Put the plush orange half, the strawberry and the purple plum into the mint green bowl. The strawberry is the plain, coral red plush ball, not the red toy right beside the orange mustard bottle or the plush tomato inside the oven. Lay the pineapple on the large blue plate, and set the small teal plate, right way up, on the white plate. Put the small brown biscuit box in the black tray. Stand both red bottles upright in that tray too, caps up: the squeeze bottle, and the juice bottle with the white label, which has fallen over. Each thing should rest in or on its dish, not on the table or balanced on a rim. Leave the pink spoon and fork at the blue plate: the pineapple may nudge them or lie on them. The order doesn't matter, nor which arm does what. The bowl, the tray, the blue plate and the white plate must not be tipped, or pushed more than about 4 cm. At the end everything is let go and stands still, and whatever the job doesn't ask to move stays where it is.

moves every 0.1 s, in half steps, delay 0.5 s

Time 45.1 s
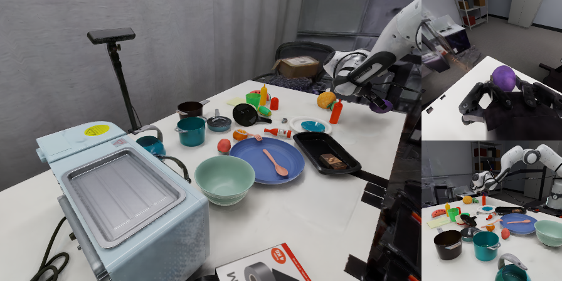C533 R695606489580559493492500400061e644514385

R406454479499506508490
R440472482499506508490
R443474474499508508490
R440472466501510510490
R429466458501512510490
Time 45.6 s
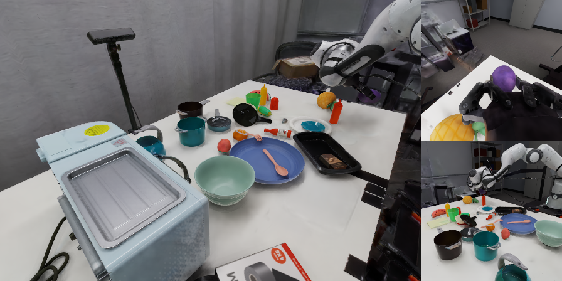C533 R679594492582558496494501400061e638513384

R436472463503512510490
R433472455505512511490
R432472449504514513490
R430470438504516515490
R443476446504514513490
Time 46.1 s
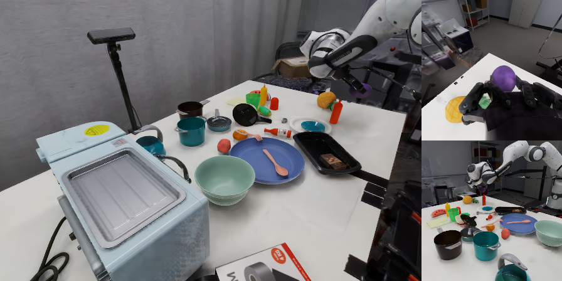C533 R665587489580559495493501400061e633509381

R441474442504514513490
R440476438506516515490
R433474431506518515490
R443478440504514513490
R442476438504514513490
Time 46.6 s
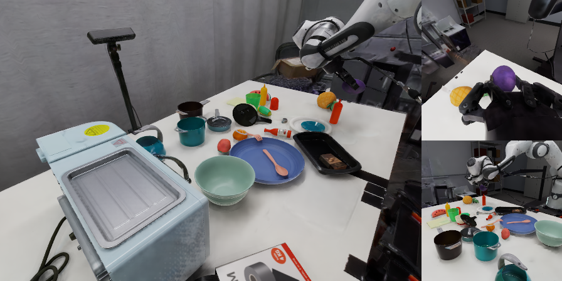C533 R653580484577564493489503401061e630503377

R438476433506516515490
R433476427506518515490
R446480438504514513490
R444478436504514513490
R441478432506516513490
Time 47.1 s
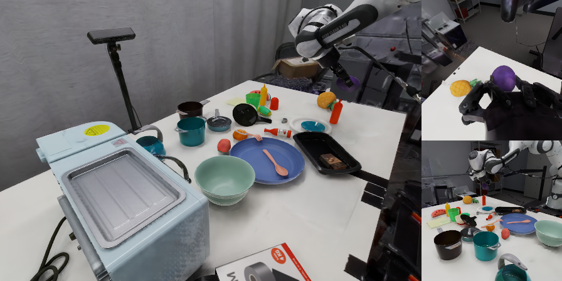C533 R642575476572569491483505402061e628496372

R433478427506518515490
R446482436504514513490
R444480436504514513490
R441482432504516513490
R433480427506518515490
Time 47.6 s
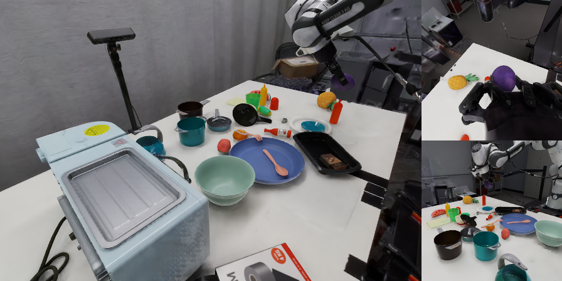C533 R630570467566574490477507403061e628489366

R446484438504514513490
R444482436504514513490
R440484434504516513490
R433484429506518513490
R445486440505514511490
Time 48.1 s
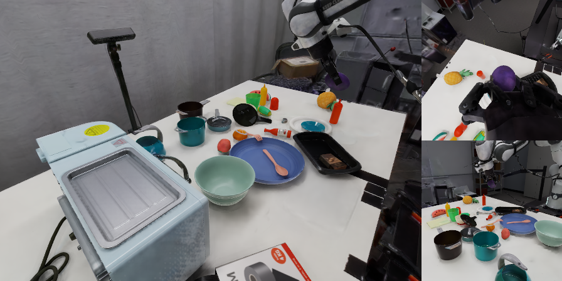C533 R619567457560579488471508405061e627483360

R444486438505514511490
R440488436506516513490
R431490430506516515490
R443492444506514513490
R439494443506514513490
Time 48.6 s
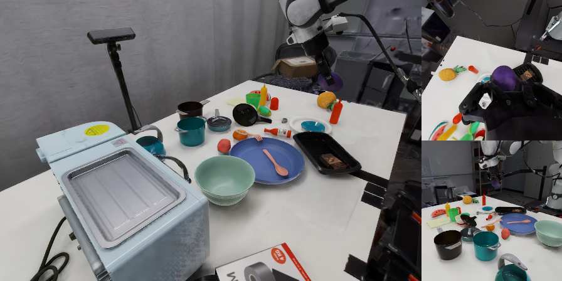C533 R607564447554583488465509407061e628478355

R435496445508514515490
R425498440508516517490
R440500454508514515490
R436502451508514515490
R432504451508514515490
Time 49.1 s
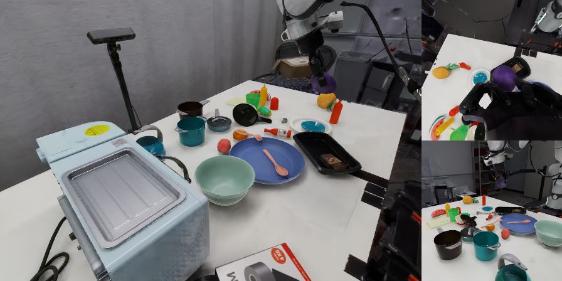C533 R596561436549586487459510409061e628474349

R423506443510516517490
R437504455508512515490
R436506453508514515490
R432508453508514517490
R422512447508516517490
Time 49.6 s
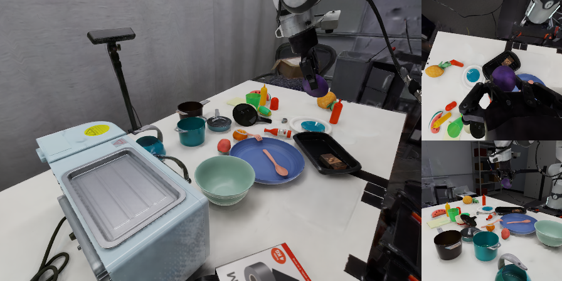C533 R585561427542590487453509412061e628471344

R435510457506514515490
R433512455506514515490
R429514454508516517490
R420518449508516517490
R435514459506514515490
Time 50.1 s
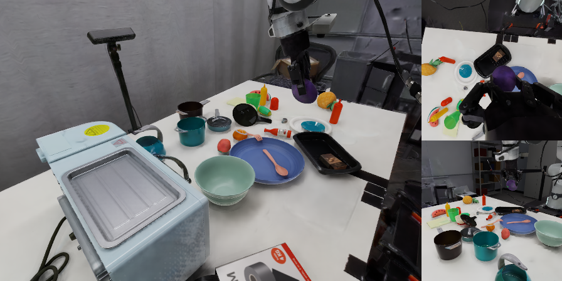C533 R573562418535593489448509415061e628470340

R433516457506514515490
R429518458506516515490
R421522453508516517490
R437518461506514515490
R435522461506514515490
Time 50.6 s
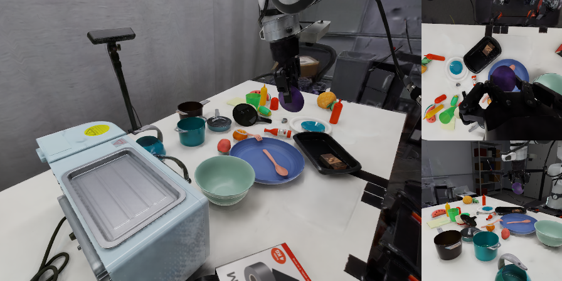C533 R561565409528595490442509419061e627469337

R431524461506516517490
R421528455506518517490
R434524463504516515490
R432528463504514515490
R426536466504516515490
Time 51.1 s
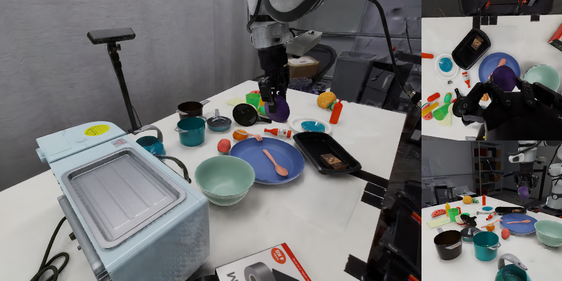C533 R549569401521597493438508422061e626468335

R418542463504516517490
R431538471502514514490
R429544470502514512490
R425548470502516512490
R416552467502516514490
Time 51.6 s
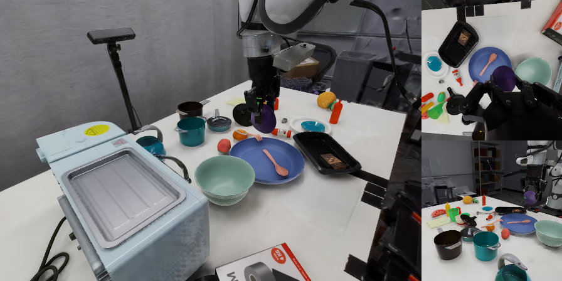C533 R538573393514599496433506426061e624469333

R429544472502514512490
R431550475501512510490
R430556477501510508490
R425562476501510508490
R434552483501510508490
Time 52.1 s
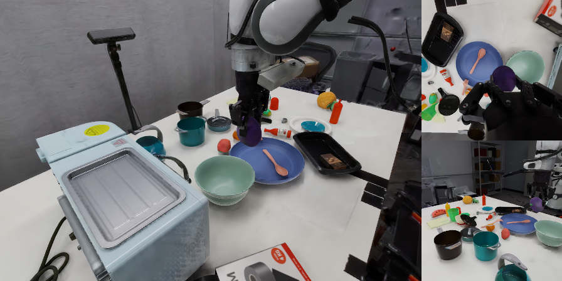C533 R527580386507600499429504430061e620470333

R433560487501508506490
R434566493501508504490
R436568496501506504490
R439562500501506504490
R451558506502506502490
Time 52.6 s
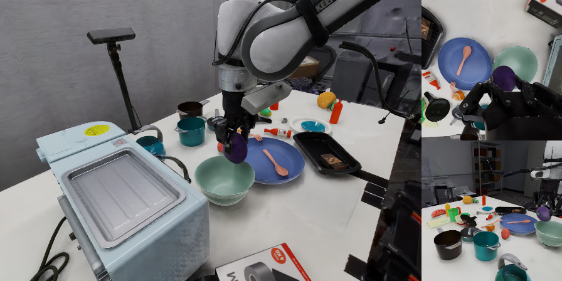C533 R517589379503600499426501433061e615474334

R460550511504506503490
R468544514504506503490
R472538514504506503490
R476528517502506502490
R476524517502506502490
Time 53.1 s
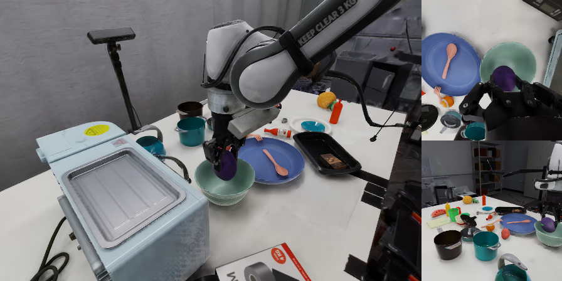C533 R510600374501600499425500434061e608479335

R478524517502506502490
R478526517504506503490
R478528517504506503490
R480524517504506503490
R480520517504506503490
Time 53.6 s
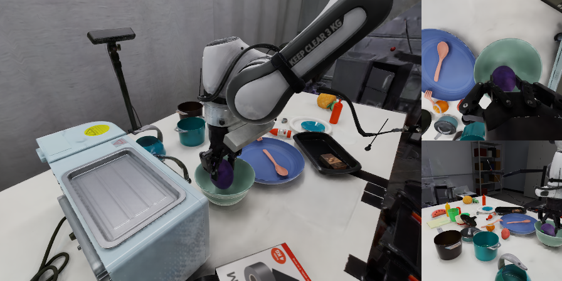C533 R508606373501600499425500434061e605482337

R480516517504506503490
R480512517504506503490
R480510515504506503490
R480508515504504503518
R480508515502504502518
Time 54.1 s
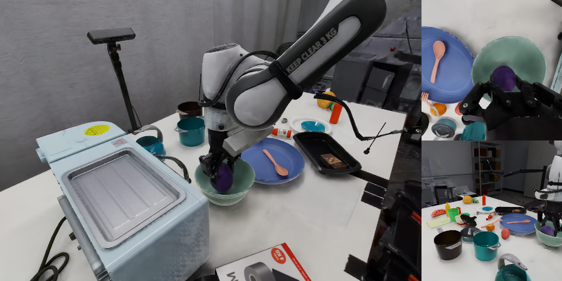C533 R508609373501600499425500434061e604484338

R482508514502504502518
R487508510502504502512
R493506505
hold
hold
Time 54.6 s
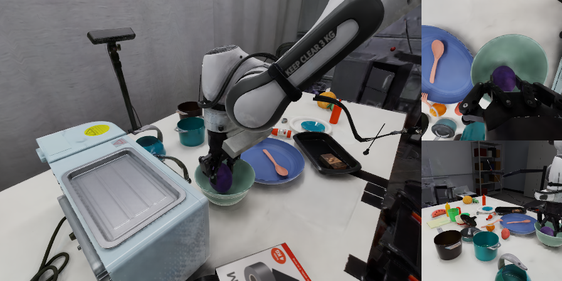C533 R507610374501600500425500434063e603484338

R502496500
R502496500
R502496500
R504496499
R504498499
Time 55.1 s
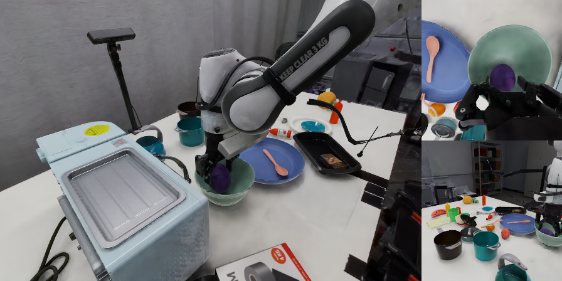C533 R505612376500600501423500436078e602486338

R504498499
R504498499
R504498499
R504498499
R504498499
R504498499
R504498499
R504498499
R504498499
R504498499
R504498499
R504498499
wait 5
R498476502
R498452502
R502418516498496500500
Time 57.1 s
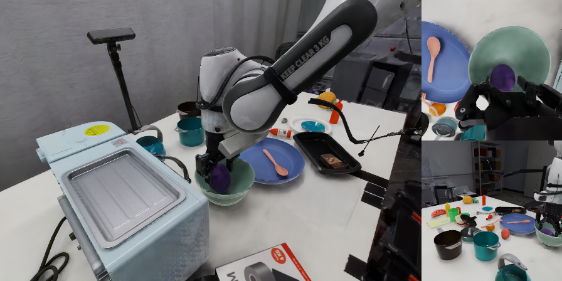C533 R505611375500600501423500436078e602485338

R508394531498494498500
R513402554496486497500
R513422572496480497500
R512446580494476497500
R505474555492482497500
R498490558492482497500
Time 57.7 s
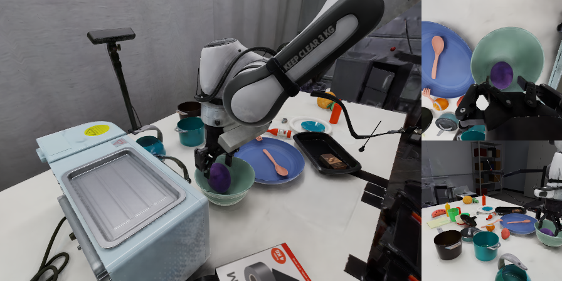C533 R505605377499600502424500436078e604483337

R494498564490478497500
R492502578490476497500
R488508563490482499500
R487524567492482499500
R487538569492478499500
